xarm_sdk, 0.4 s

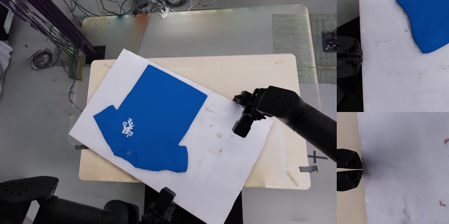R 525 -204 21, 29 9 -95, 42 88 21, 0. L 91 84 24, 14 -23 -96, -50 -85 13, 0. Camera 297 -3 881, 20 12 -97, 2 -99 -12
right.set_servo_cartesian([525.2, -204.4, 20.7, 167.4, 12.5, 151.8])
right.set_gripper_position(0)
left.set_servo_cartesian([91.3, 83.6, 24.1, 172.1, -13.8, -28.5])
left.set_gripper_position(0)

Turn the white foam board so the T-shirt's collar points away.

right.set_servo_cartesian([505.1, -211.5, 19.0, 169.0, 9.3, 147.9])
left.set_servo_cartesian([108.6, 94.5, 24.8, 172.8, -13.0, -31.9])
left.set_gripper_position(4)
